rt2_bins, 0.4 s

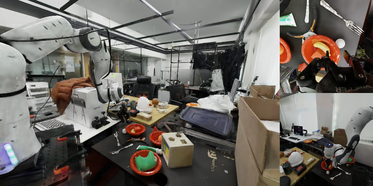R 578 251 113, 16 -16 -97, -36 91 -21, 47. Camera 169 -561 548, 56 81 -20, 82 -57 0

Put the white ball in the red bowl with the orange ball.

0 120 137 127 132 106 73 104
